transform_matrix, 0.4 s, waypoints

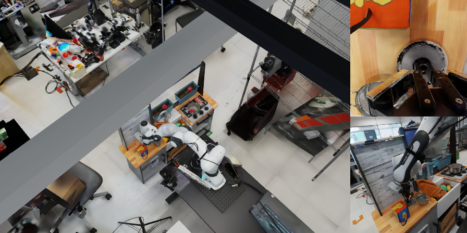R 700 176 177, 0 0 -100, 100 3 0, 18. Camera -612 942 3153, 39 -34 -86, -64 -76 1
matrix: -0.034 0.999 -0.005 0.700 0.999 0.034 0.002 0.176 0.002 -0.004 -1.000 0.177; gripper: 0.018

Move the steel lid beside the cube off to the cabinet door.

matrix: -0.034 0.999 -0.005 0.707 0.999 0.034 0.002 0.184 0.002 -0.005 -1.000 0.215; gripper: 0.000
